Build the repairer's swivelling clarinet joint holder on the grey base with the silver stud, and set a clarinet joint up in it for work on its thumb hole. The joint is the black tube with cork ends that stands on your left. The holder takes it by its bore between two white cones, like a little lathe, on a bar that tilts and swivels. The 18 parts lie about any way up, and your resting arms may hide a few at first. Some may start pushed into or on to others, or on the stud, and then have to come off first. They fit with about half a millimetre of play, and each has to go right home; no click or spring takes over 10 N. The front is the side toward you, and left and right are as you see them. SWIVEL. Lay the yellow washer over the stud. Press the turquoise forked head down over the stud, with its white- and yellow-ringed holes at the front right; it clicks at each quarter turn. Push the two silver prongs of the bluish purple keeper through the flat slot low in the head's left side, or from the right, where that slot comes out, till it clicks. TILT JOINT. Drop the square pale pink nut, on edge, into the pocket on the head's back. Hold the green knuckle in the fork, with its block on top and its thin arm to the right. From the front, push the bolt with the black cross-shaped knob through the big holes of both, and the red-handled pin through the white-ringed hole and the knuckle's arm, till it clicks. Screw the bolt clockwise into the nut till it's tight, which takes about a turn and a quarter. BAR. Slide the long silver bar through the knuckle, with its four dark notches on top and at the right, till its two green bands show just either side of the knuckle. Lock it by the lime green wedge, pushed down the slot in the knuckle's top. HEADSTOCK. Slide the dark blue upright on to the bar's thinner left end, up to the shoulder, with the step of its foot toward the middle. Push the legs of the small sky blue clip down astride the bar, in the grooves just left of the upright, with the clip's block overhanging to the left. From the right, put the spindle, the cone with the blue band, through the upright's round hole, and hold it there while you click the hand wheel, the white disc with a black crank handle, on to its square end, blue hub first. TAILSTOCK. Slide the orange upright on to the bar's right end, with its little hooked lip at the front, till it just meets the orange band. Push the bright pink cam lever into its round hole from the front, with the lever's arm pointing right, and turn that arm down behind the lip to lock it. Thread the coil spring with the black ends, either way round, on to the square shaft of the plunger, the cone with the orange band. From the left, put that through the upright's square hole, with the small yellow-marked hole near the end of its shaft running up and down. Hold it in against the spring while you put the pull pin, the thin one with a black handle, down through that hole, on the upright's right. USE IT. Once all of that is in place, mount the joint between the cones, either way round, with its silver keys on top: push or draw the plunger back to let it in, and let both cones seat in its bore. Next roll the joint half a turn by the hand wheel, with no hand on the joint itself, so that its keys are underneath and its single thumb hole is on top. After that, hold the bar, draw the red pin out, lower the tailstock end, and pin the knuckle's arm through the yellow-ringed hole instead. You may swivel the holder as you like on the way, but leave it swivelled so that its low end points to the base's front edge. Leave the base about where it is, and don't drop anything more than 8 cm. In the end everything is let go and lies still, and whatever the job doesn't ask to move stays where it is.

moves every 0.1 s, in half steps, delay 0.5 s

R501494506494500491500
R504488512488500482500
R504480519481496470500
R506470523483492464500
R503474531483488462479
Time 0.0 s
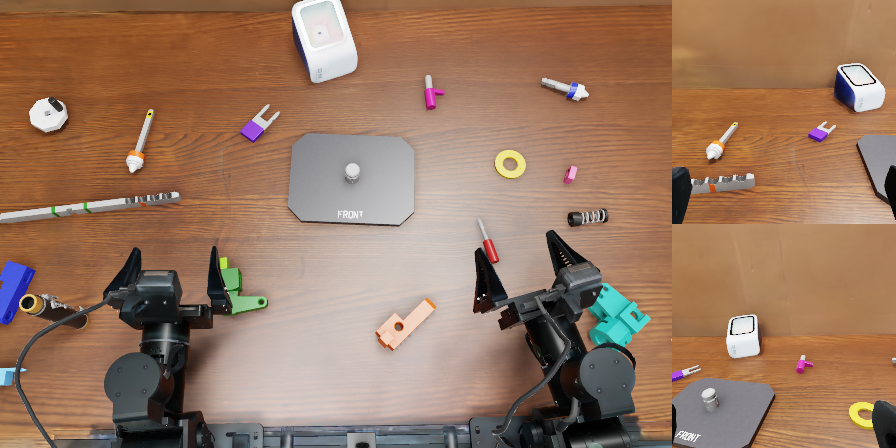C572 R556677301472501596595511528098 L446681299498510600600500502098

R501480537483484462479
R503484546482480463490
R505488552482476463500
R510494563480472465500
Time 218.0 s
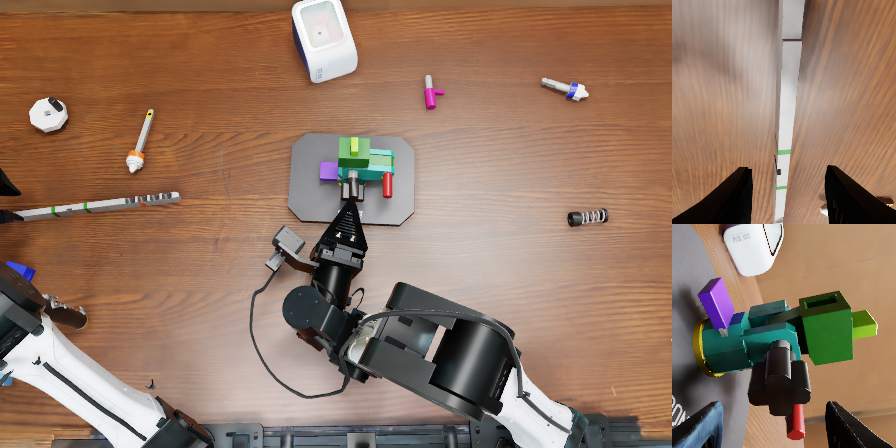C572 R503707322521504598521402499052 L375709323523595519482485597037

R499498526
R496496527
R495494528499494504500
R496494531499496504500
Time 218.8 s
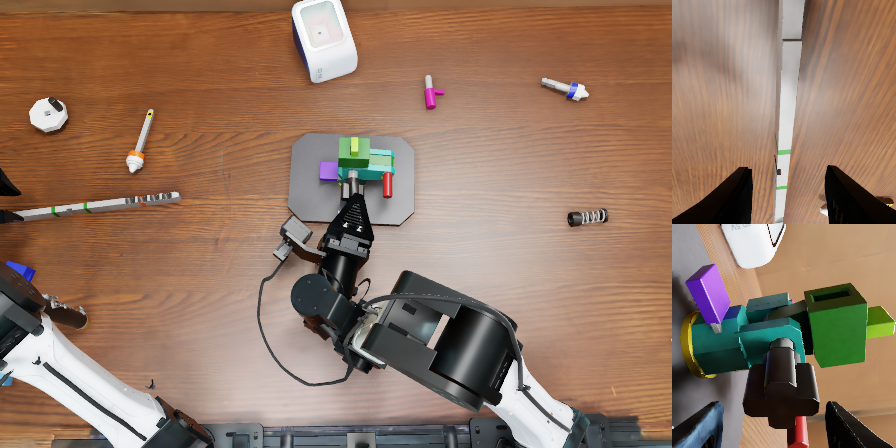C572 R506708326523504597518402500052 L375709323523595519482485597037

R490490518
R490490518501496506500
R490490518501498506500
R491492513
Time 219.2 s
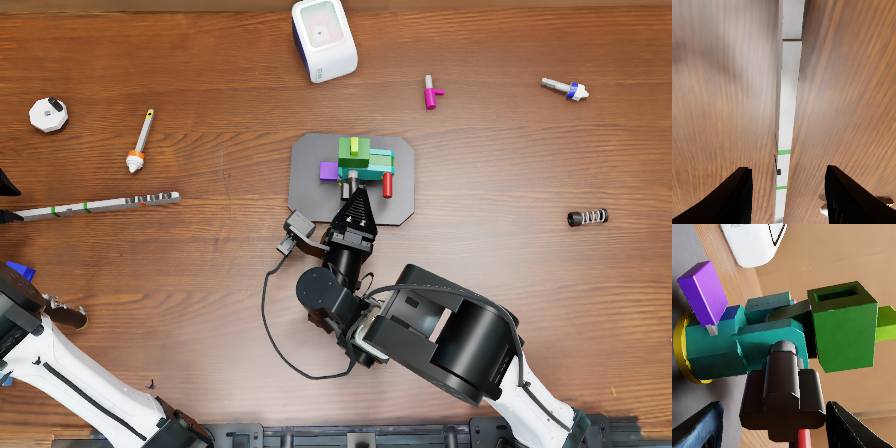C572 R507708328522505597519402500052 L375709323523595519482485597037

R494494508
R498496503
hold
hold
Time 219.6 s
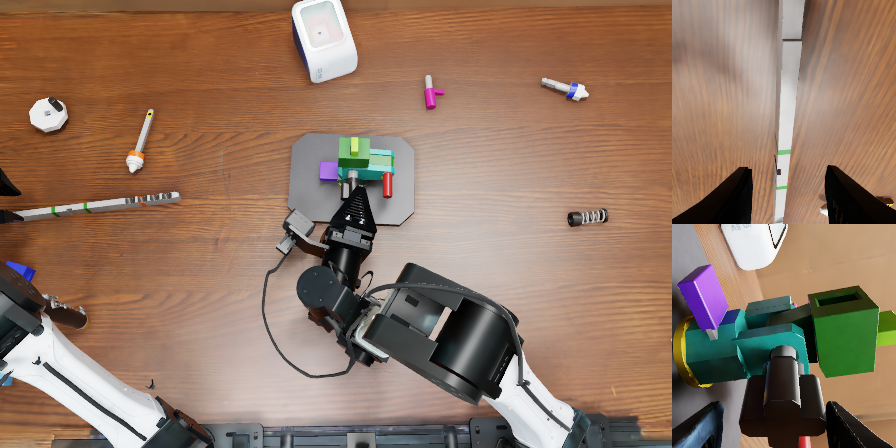C572 R507708329522505598519402501052 L375709323523595519482485597037

R500496500
R500496500
R500496500
R500496500
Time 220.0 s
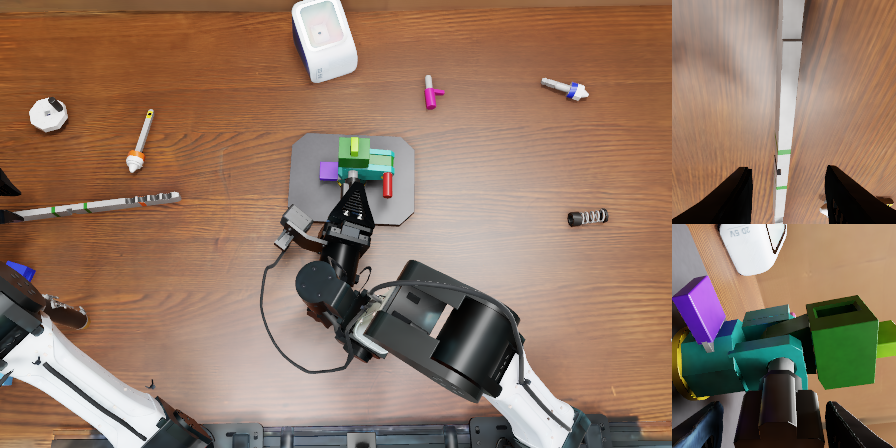C572 R506707330521505598519402501052 L375709323523595519482485597037

R500496500
hold
R500496500
hold
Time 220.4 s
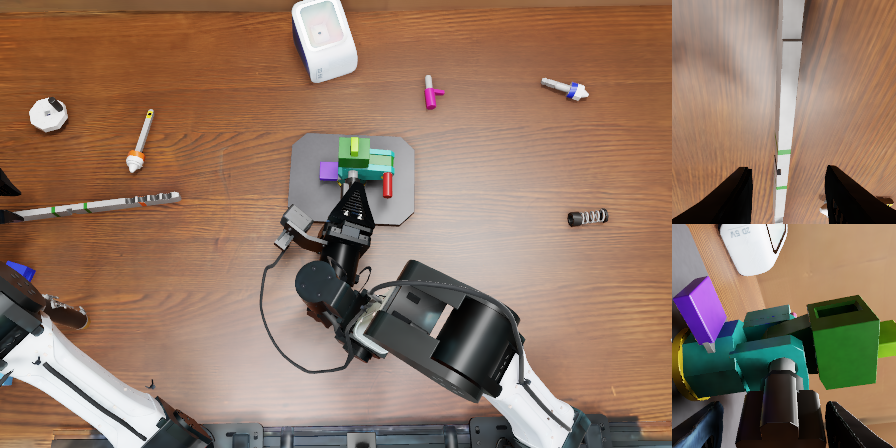C572 R506707330521505598520402501052 L375709323523595519482485597037

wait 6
R500496500500500500468
R500496500500500500468
R500500500500498500484
R497500501502498501485
R498500499500498500485
hold
hold
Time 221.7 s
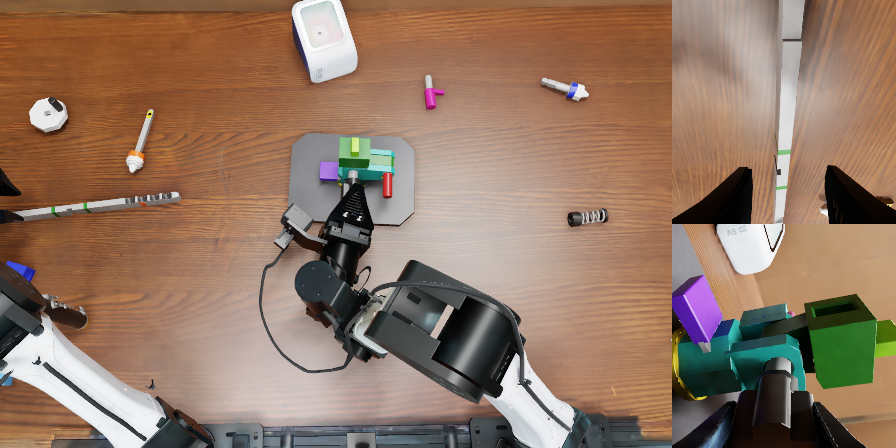C572 R506707330522505597520402500036 L375709323523595519482485597037

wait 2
R502500504502500518490
R504498508503500534490
R504498508503500548490
R503498507503500556490
R504498508504500561490
R504496508505502564490
R504496508505502564490
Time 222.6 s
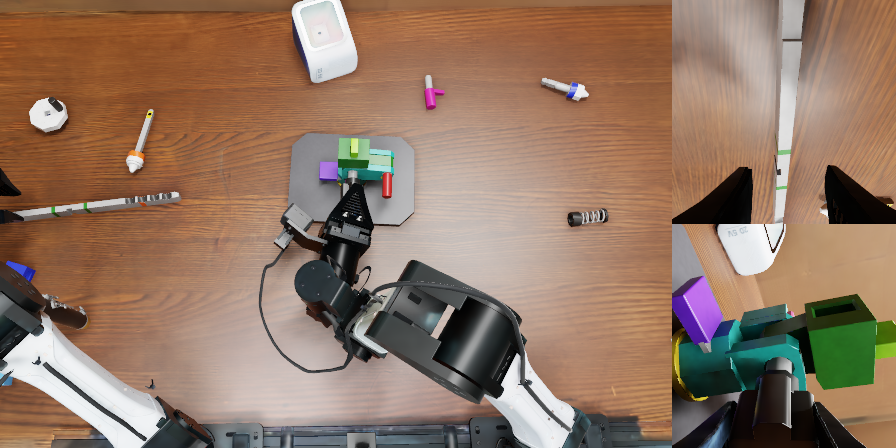C572 R506707330521505598522403500036 L375709323523595519482485597037

R505496506505502564490
R505496506505502564490
R507496507505502564490
R505496506505502564490
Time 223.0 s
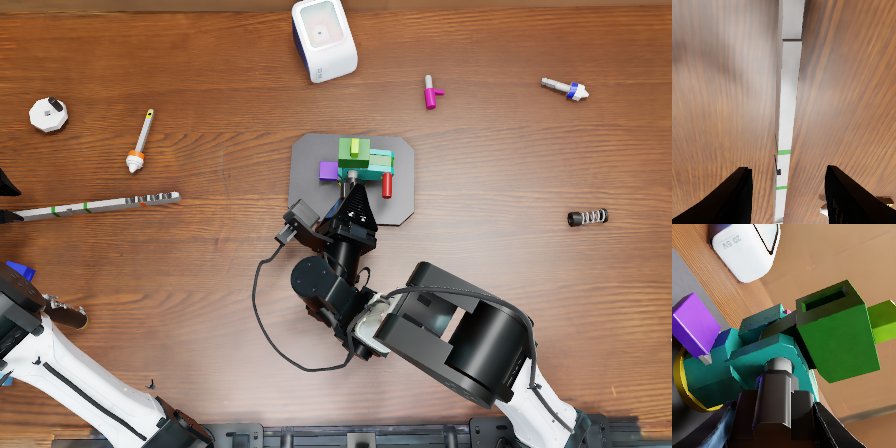C572 R506707331520509598544410499036 L375709323523595519482485597037

R505494506505502564490
R507494507503504563490
R507494507503504563490
R507494507504504561490
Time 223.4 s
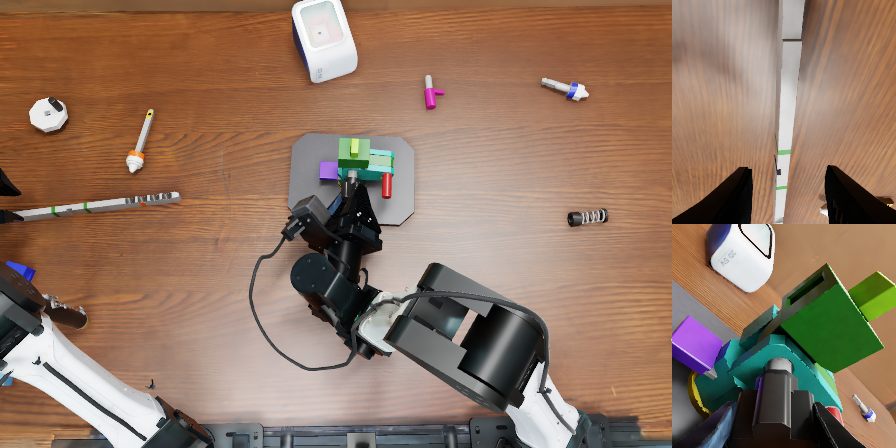C572 R506707331517513598567426499036 L375709323523595519482485597037

R508494506504504561490
R510494507503504560490
R510494507503504560490
R510494507503506560490
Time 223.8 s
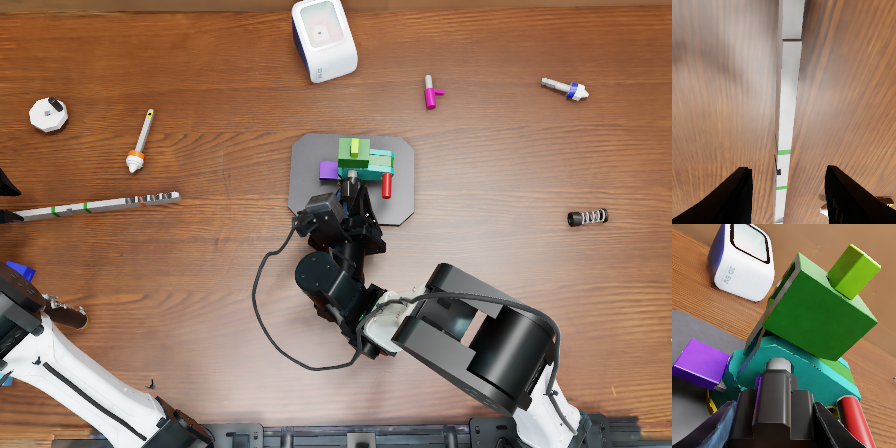C572 R505708331512516598585448498036 L375709323523595519482485597037

R513494506504506558490
R513494506504506558490
R513494506504506558490
R513496506502506557490
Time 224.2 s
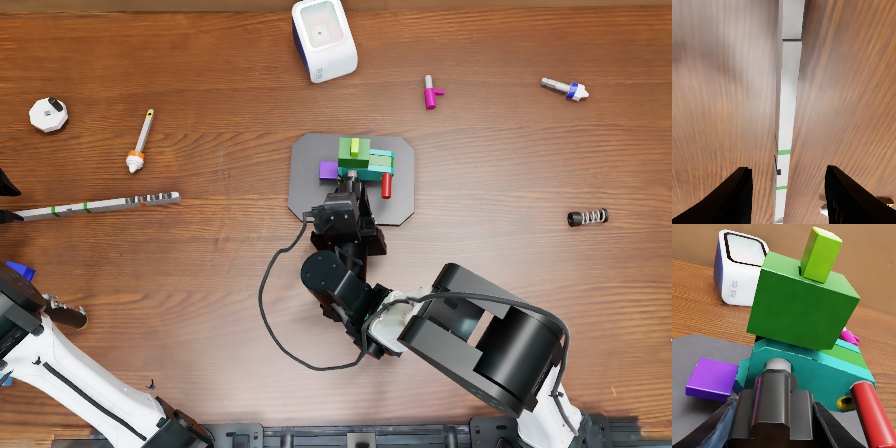C572 R505708331507518598597474497036 L375709323523595519482485597037

R514496507502506557490
R514496507502506557490
R515496506503508556490
R515496506503508556490
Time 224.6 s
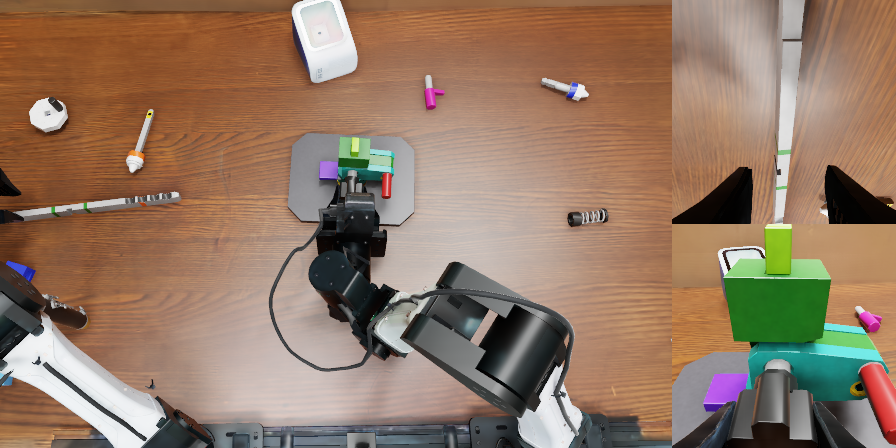C572 R504707331502518598600503497036 L375709323523595519482485597037

R515498506503510556490
R514500507503510556490
R515500506503510556490
R515500506503510556490
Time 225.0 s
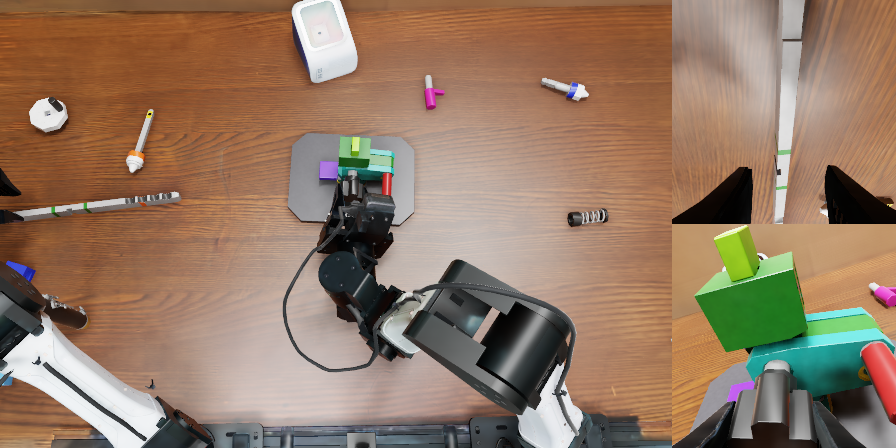C572 R504707331496518598595531498036 L375709323523595519482485597037

R515500506502510554490
R515500506501510552490
R515500506502510550490
R518502505502510536490
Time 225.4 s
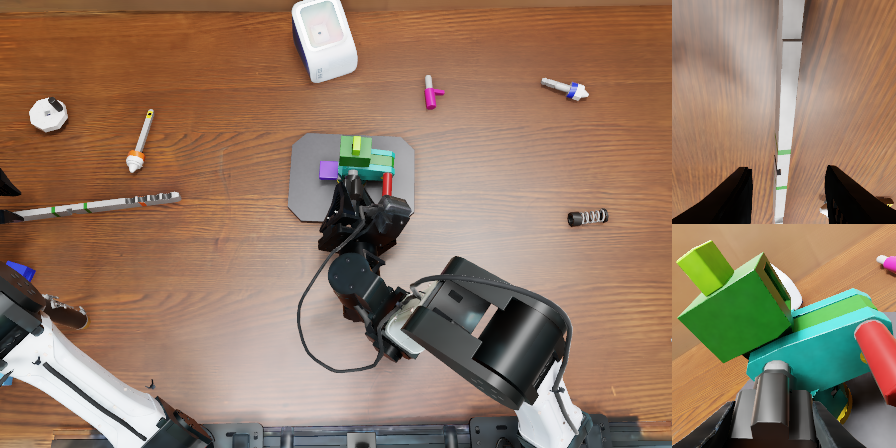C572 R504707331492516598583556498036 L375709323523595519482485597037

R518502505501510520490
R518502505499508509490
R518502505499508504490
R518502505501508503490
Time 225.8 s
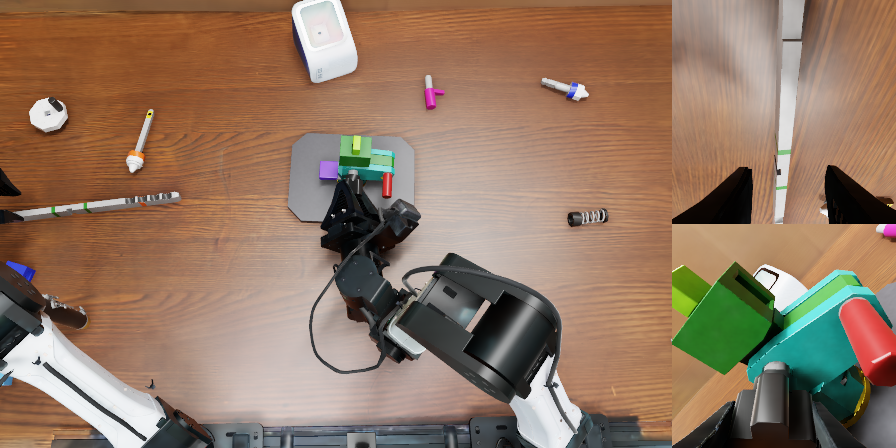C572 R504706332489512599564577498036 L375709323523595519482485597037

R518502505500508500490
R517504504500508500490
R517504504501508498490
R511502502500506500527
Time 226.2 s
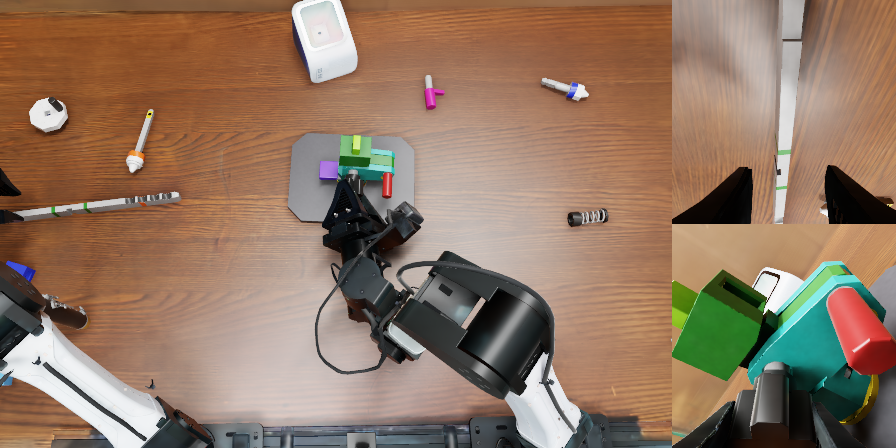C572 R504706332488511599555584498036 L375709323523595519482485597037

R504502501498502499527
R497504498497498498518
R480510486497492498500
R479512481497492498500
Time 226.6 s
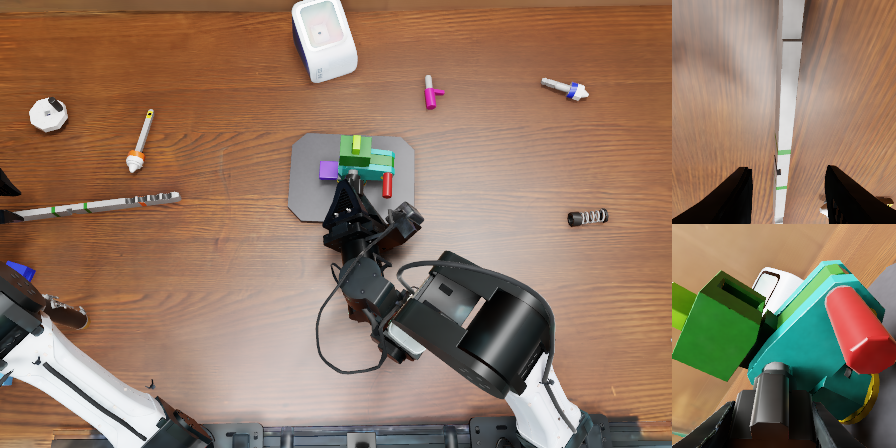C572 R504706332487511599554584498036 L375709323523595519482485597037

R480512484497492498500
R480514484495492497500
R480516484496490495500
R479516485496490495500
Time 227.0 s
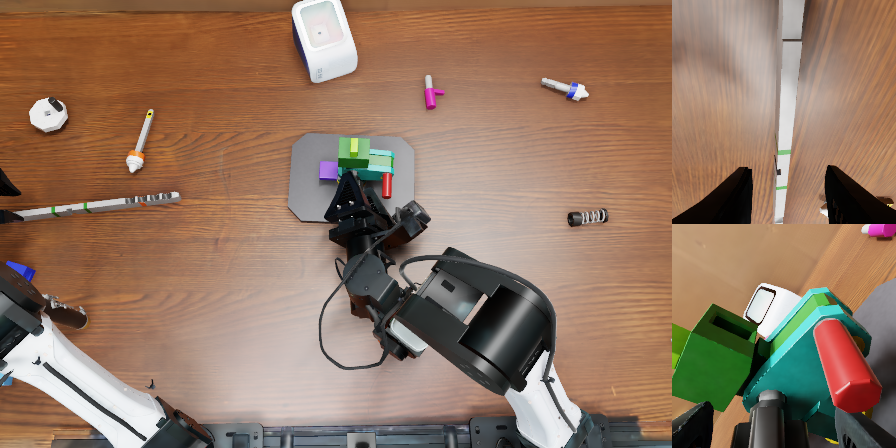C572 R507705333492509599552585496061 L375709323523595519482485597037

R479516485493490478500
R479520485493490461500
R480512486495490451500
R479500488496490446500
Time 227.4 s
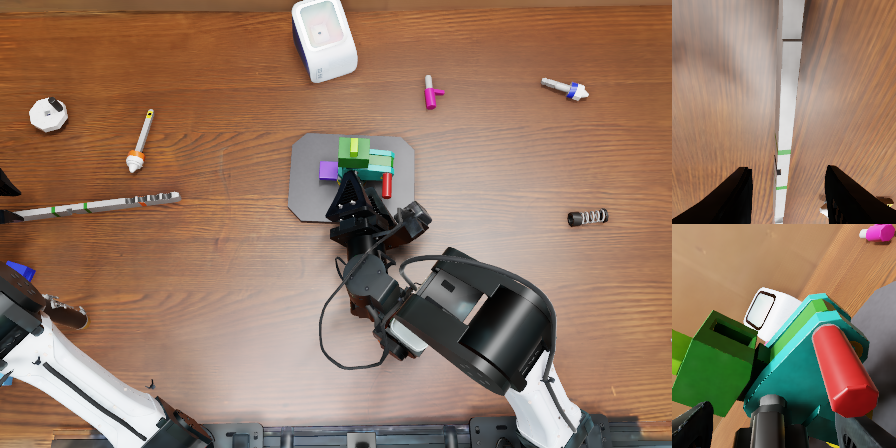C572 R508705333494509599551586496061 L375709323523595519482485597037

R479494488497492444500
R480492491498492443500
R478494493498492443500
R480494494499492441500
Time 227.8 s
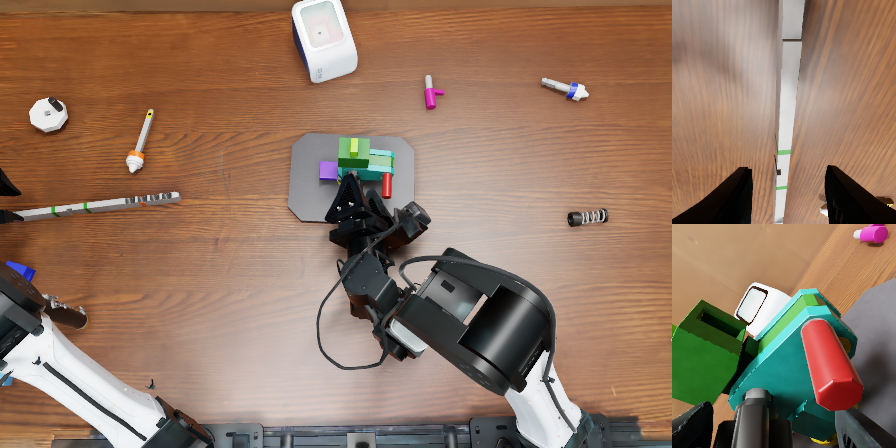C572 R508707333494512599559581494061 L375709323523595519482485597037

R481494492499492441500
R481494492497494440500
R481494492497494440500
R485490494499494441500
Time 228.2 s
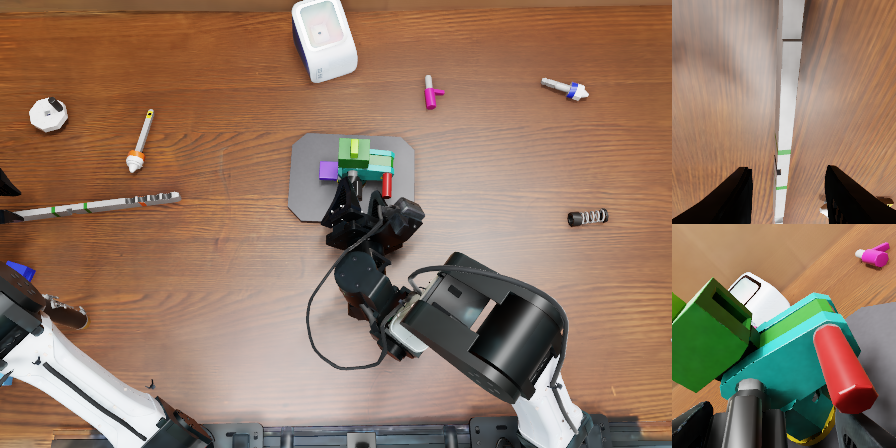C572 R508708332497516599578562493062 L375709323523595519482485597037

R483486496500494444500
R485484497501496442500
R484478499502496443500
R483476500502496443500
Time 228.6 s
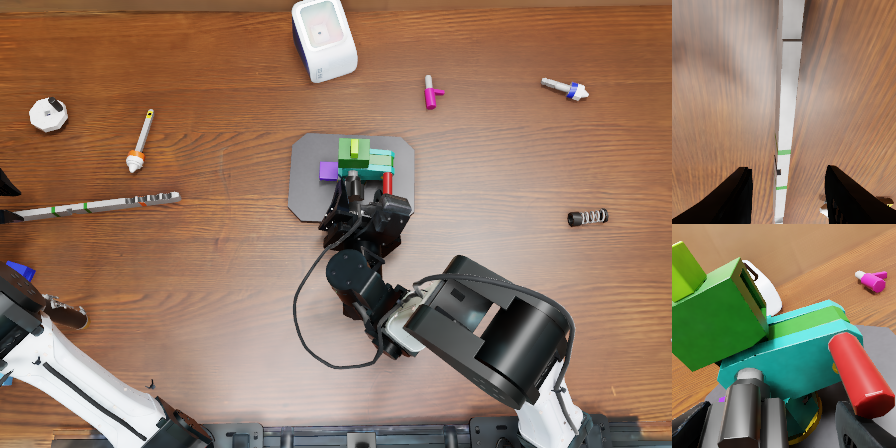C572 R508708332500519598592538493062 L375709323523595519482485597037

R482474502502498443500
R481468504503498446500
R482470502503498446500
R486482495500496444500
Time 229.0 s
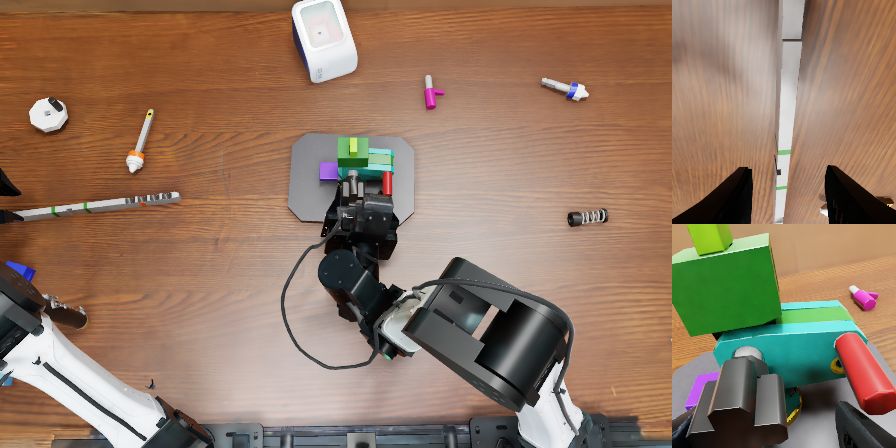C572 R508710331503521598599510494062 L375709323523595519482485597037

R482484495500494444500
R483488496499496441500
R485492494497496440500
R486498495496496439500
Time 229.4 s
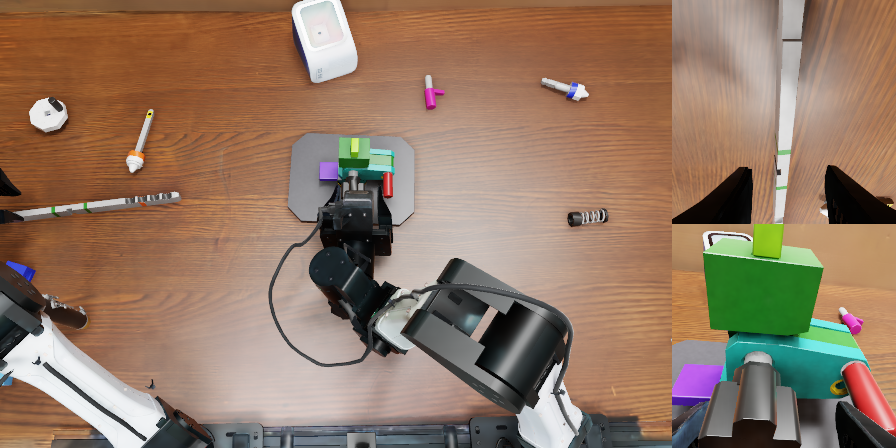C572 R508709332509520598598483494062 L375709323523595519482485597037

R485504494494496438500
R480508494494494438500
R478512493494494438500
R480512491492494437500
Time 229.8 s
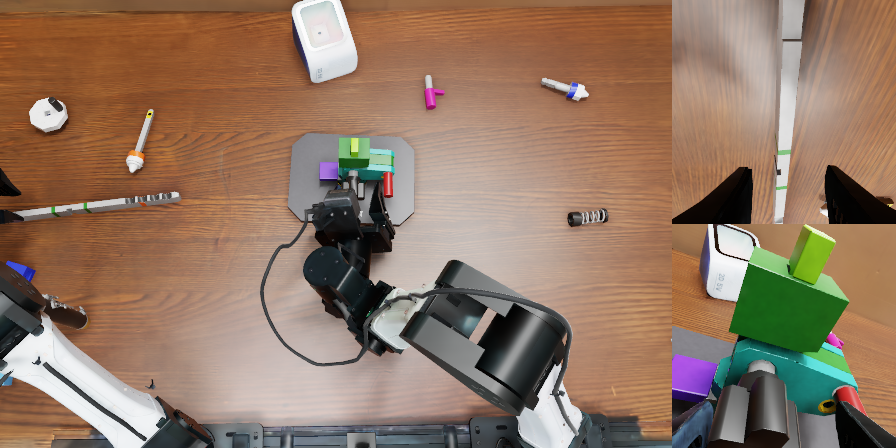C572 R508707332513517598591458495062 L375709323523595519482485597037

R480512491494494435500
R480510494492494437500
R480514494490494433500
R480514494492494434500
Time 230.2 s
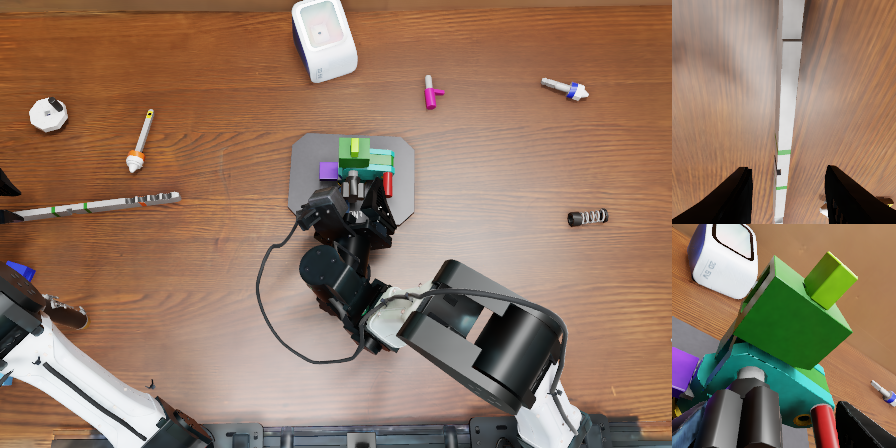C572 R509705332518513597576436494062 L375709323523595519482485597037

R477514494491492436500
R478518493489492432500
R476514493491492450500
R476514493492492466500
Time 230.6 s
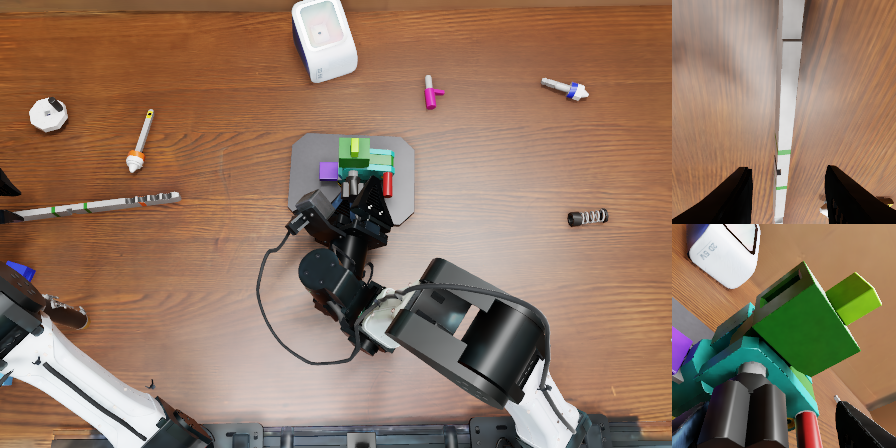C572 R509705332522509597556417495062 L375709323523595519482485597037

R476514493495492479500
R476512493496492488500
R475514495497492491500
R475514495497492493500
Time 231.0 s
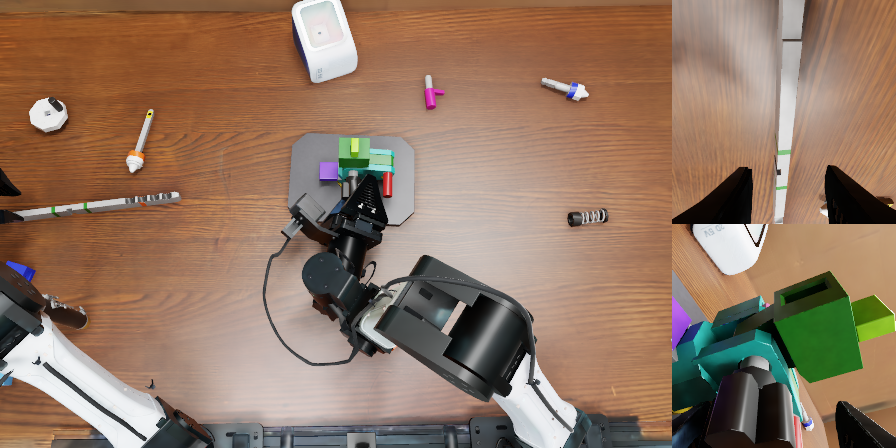C572 R509705332523505597532405497062 L375709323523595519482485597037

R479512495496494495500
R485506497
R491502499
R496502499
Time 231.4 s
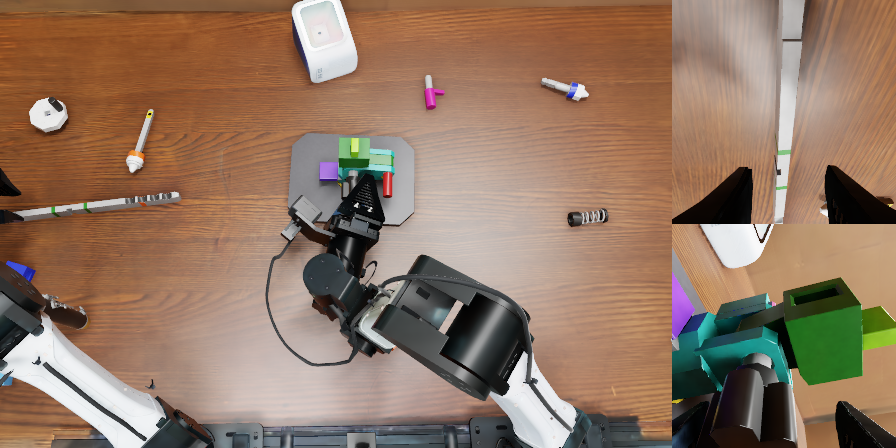C572 R509705332524504597523403498062 L375709323523595519482485597037

hold
hold
R497502501502498501460
R497500501502498501460
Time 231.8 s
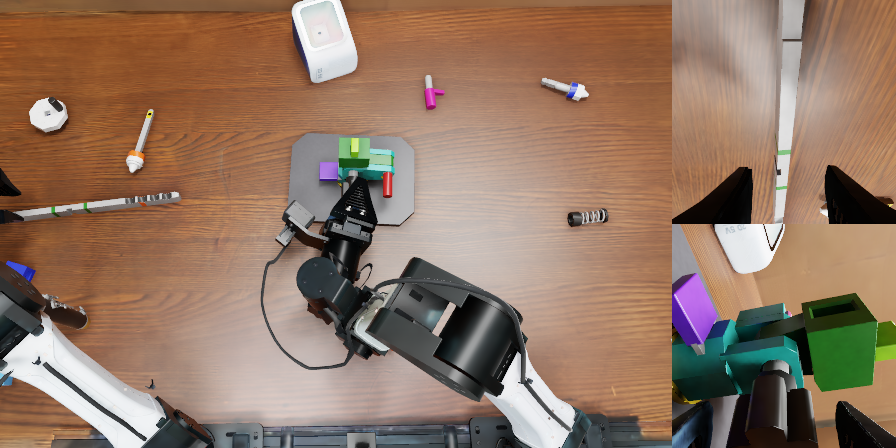C572 R507707331522505597520402500062 L375709323523595519482485597037

R500502500500500500479
R500502500498500499484
R500500500498500499484
R500500500498500499484
hold
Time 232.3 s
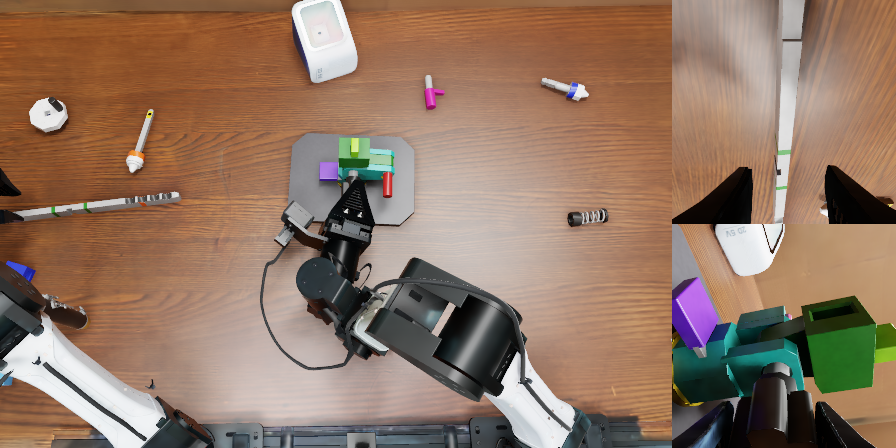C572 R506707331521505598521402500039 L375709323523595519482485597037

hold
hold
hold
hold
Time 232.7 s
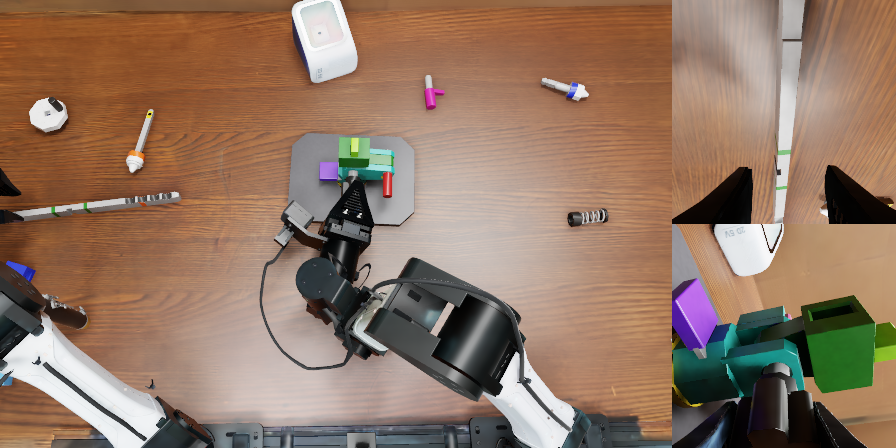C572 R506707331522505598521402500036 L375709323523595519482485597037

hold
hold
R505500503501498516490
R507498507502498533490
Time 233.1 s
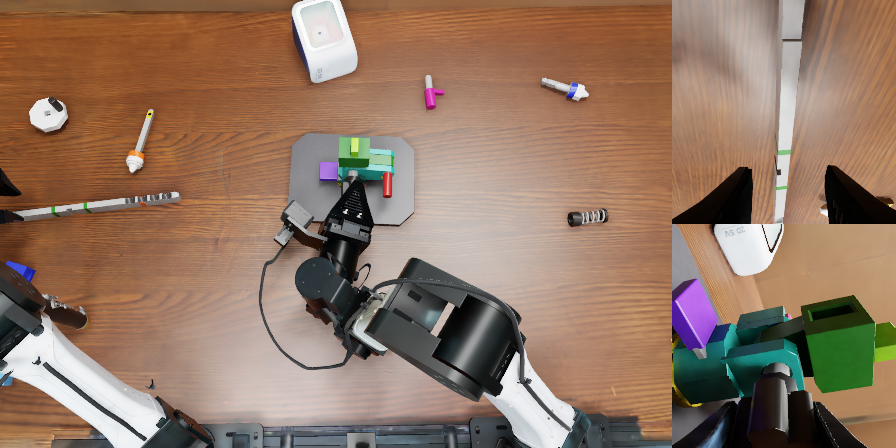C572 R506707331522505597521402500036 L375709323523595519482485597037

R505500506503498546490
R502500504505496557490
R502500504504498561490
R502498504504498561490
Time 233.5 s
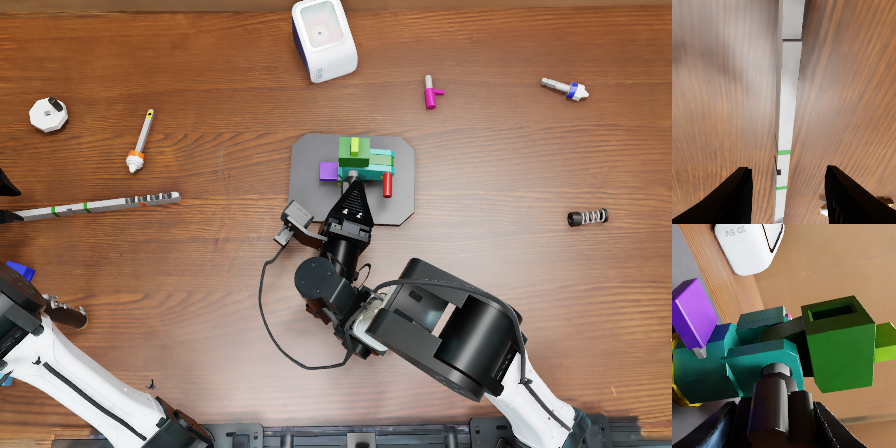C572 R506707331522505597521402500036 L375709323523595519482485597037

R502498504505498564490
R502498504506500565490
R503498502505500564490
R503496502505500564490
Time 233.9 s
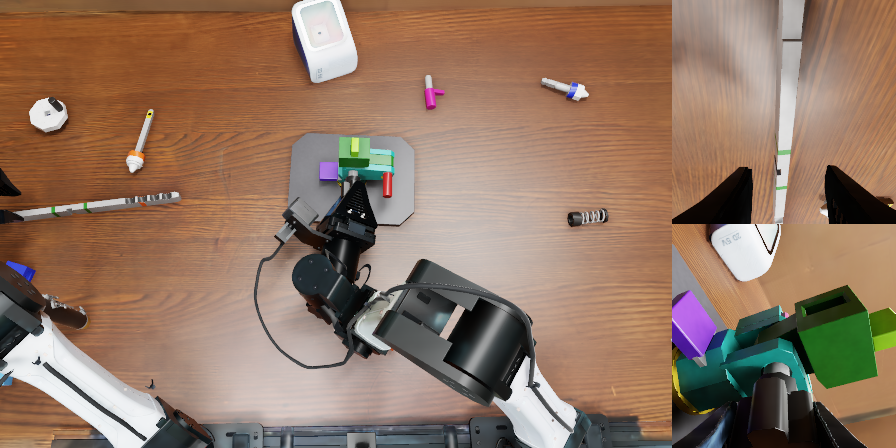C572 R506707331520508598538408500036 L375709323523595519482485597037

R505496503505500564490
R504496505505500564490
R504494505506502562490
R505494503504502561490
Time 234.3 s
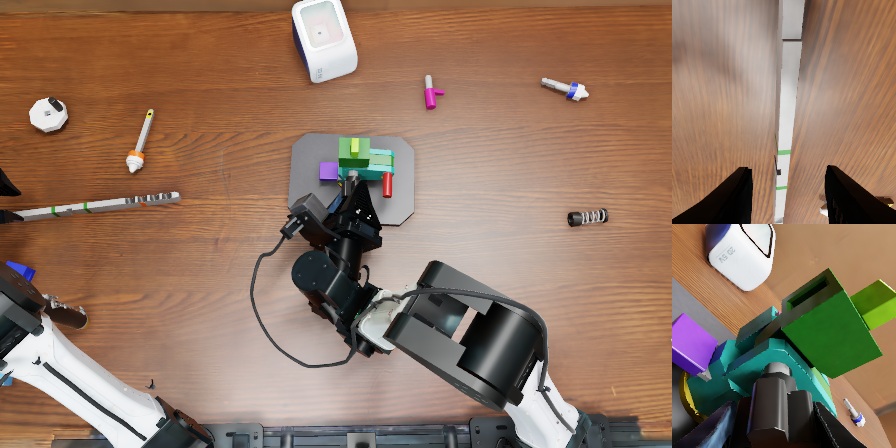C572 R506707332518512598562421499036 L375709323523595519482485597037

R505494503504502561490
R507494505504502561490
R507494505504502561490
R507494505504502561490
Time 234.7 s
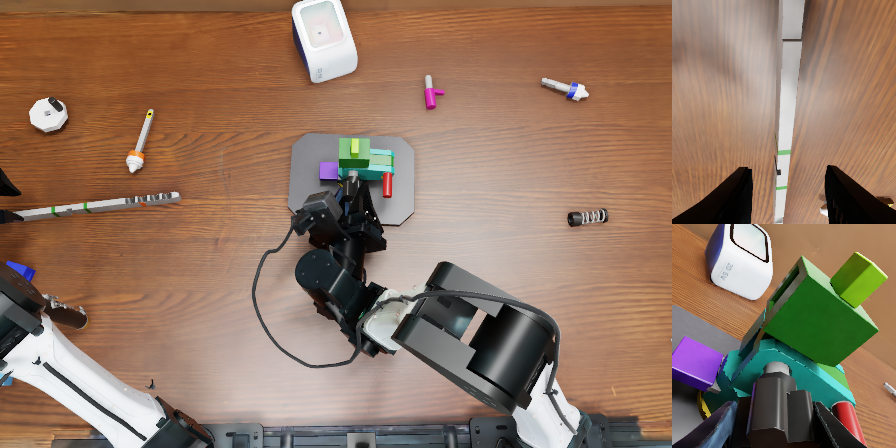C572 R506707332513515598582442498036 L375709323523595519482485597037

R507494505504502561490
R508494506504502561490
R508494506504502561490
R509494504504502561490
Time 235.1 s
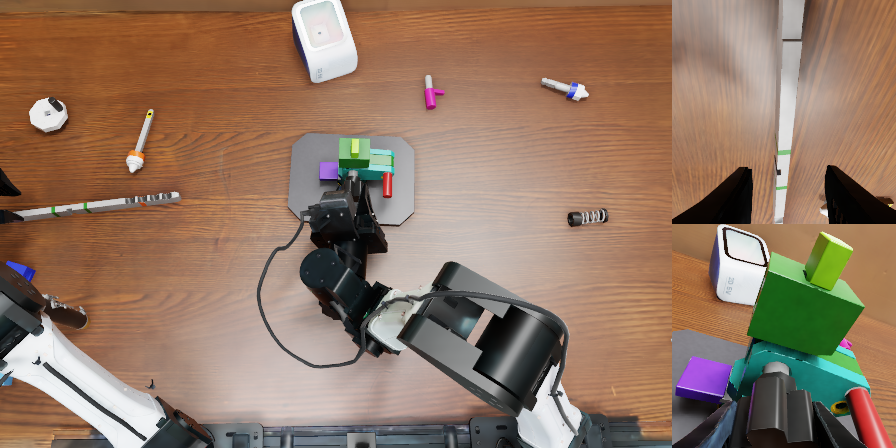C572 R505707332509518598594467497036 L375709323523595519482485597037

R509494504503502560490
R509494504503504560490
R509494504503504560490
R509494504503504560490
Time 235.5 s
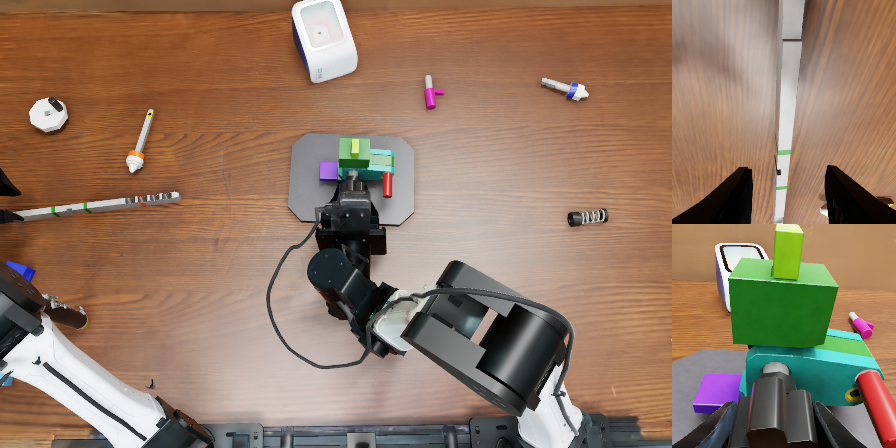C572 R505707332504518598600494497036 L375709323523595519482485597037

R511494505504504558490
R511494505505504559490
R511496505504506558490
R511496505504506558490
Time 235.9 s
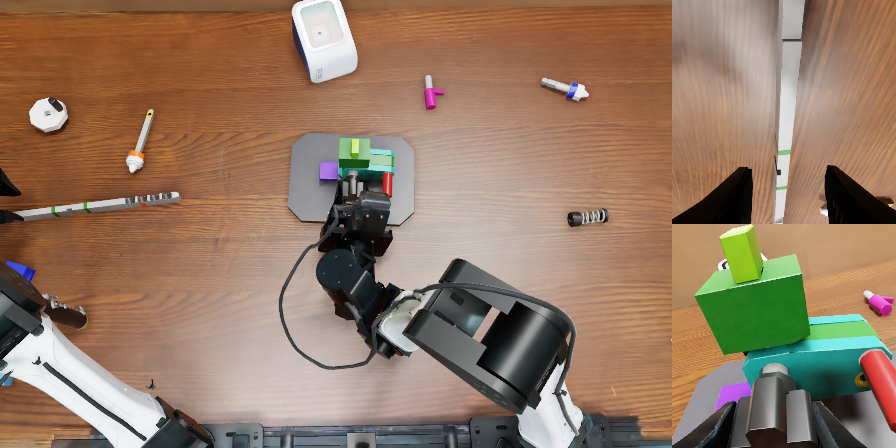C572 R505707332499518598597523497036 L375709323523595519482485597037

R513496506504506558490
R513496506504506558490
R513496506503508556490
R513498506504508554490
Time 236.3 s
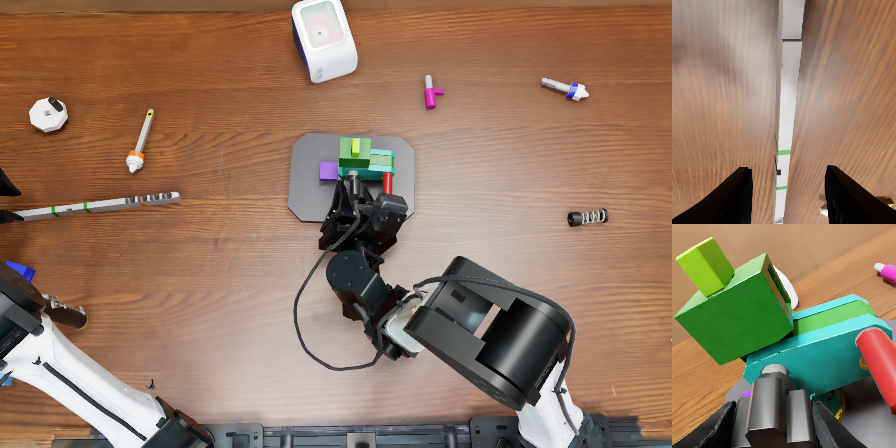C572 R505707332493517598587549498036 L375709323523595519482485597037

R514498505503506538490
R515498506503506524490
R515498506502506511490
R514498505503506507490
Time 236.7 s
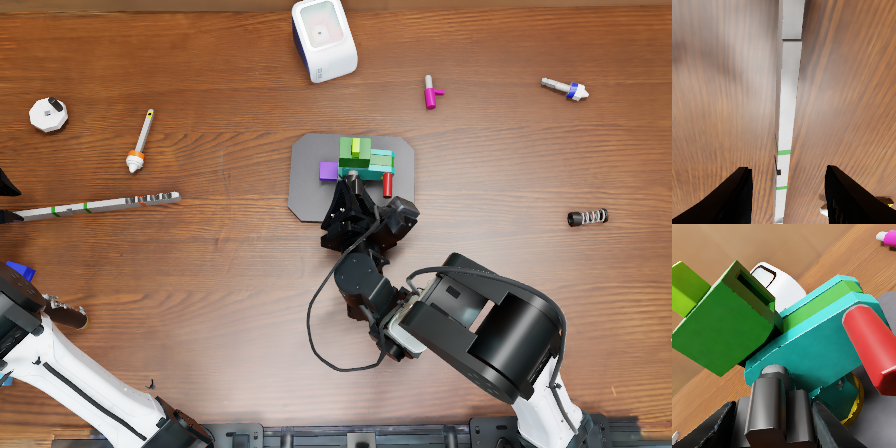C572 R504707332489514598570571497036 L375709323523595519482485597037

R514498505502506504490
R515498506502506504490
R514498505502506501490
R514498505502506501490
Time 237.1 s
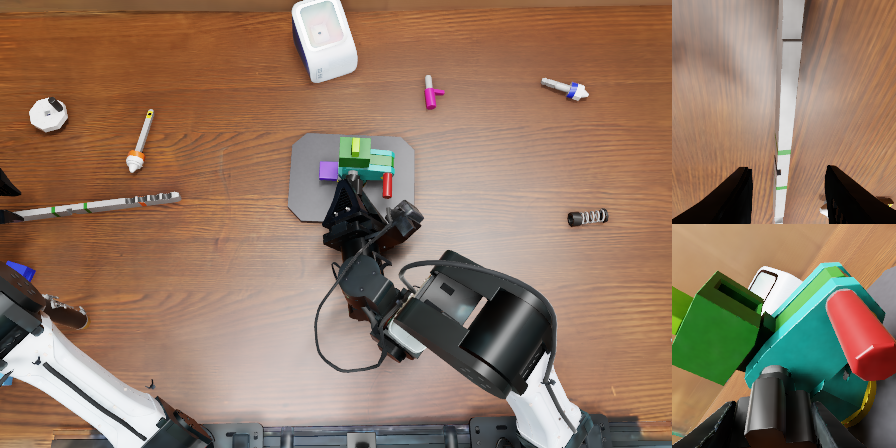C572 R504706332488512599556583497036 L375709323523595519482485597037

R514498505503506499490
R512498503503506499490
R512498503501506498490
R512498503499506497490
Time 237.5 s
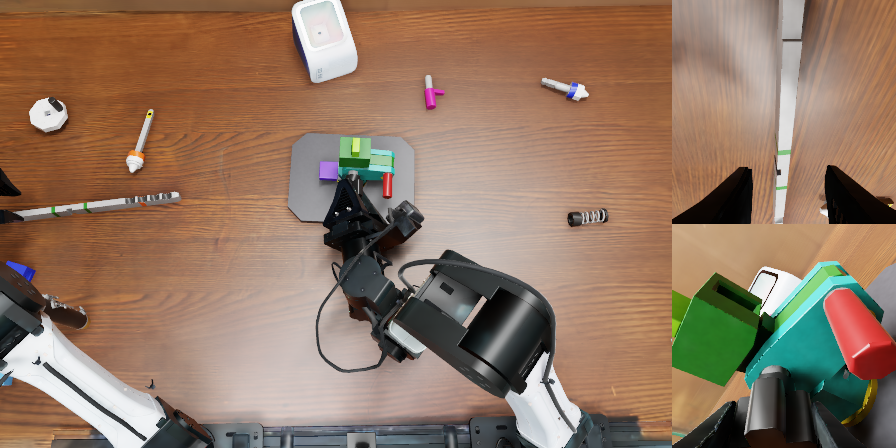C572 R504706332487511599554584497036 L375709323523595519482485597037

R506500502500502500526
R498500499500500500526
R495500497498498499518
R479504485498490499500
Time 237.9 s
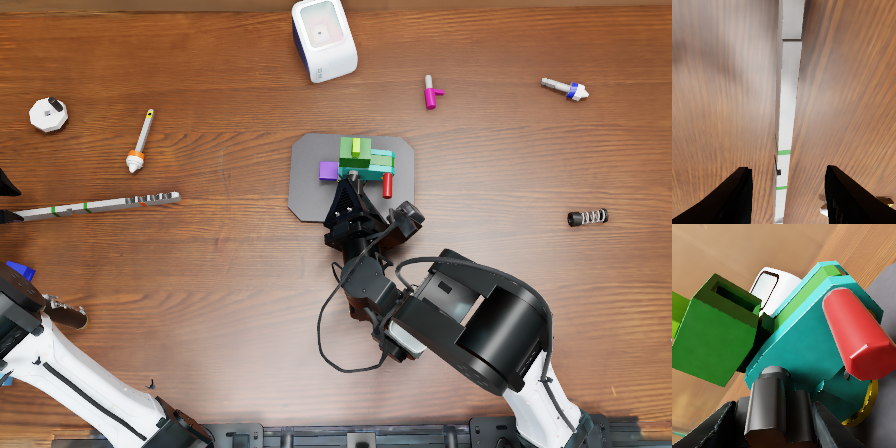C572 R504706332487511599553584498036 L375709323523595519482485597037

R475504483498490499500
R474504482498488499500
R474504485497488501500
R475504487497488501500
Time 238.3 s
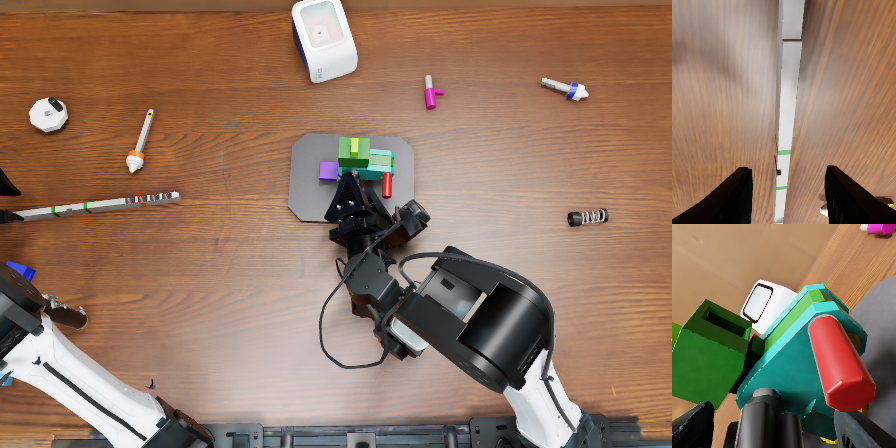C572 R507706333492510599553584496061 L375709323523595519482485597037

R473502486499488502500
R473502486499488484500
R475502487497488469500
R480502491497490454500
